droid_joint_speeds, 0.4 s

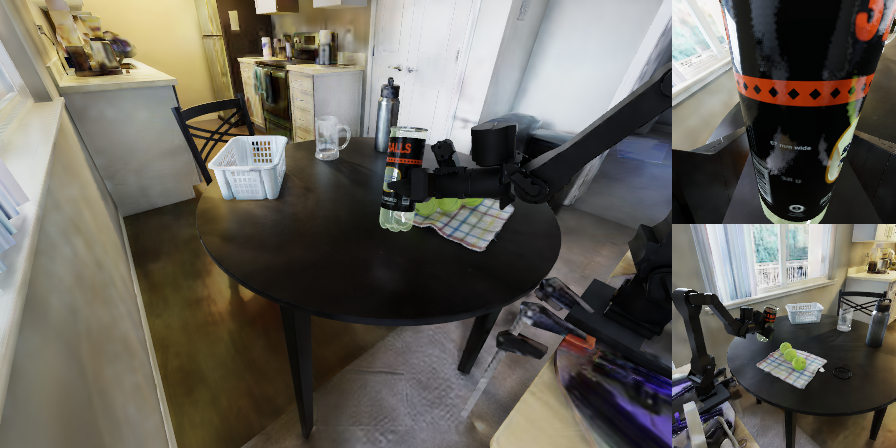R joints 19 94 34 44 -1 19, 419 144 140, 90 32 -28, 23 -92 -32, 71. Camera 66 591 410, 66 -51 -56, -61 -79 0

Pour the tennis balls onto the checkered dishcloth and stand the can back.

[0.04, 0.31, -0.27, 0.81, -0.01, -0.66, 0.30]
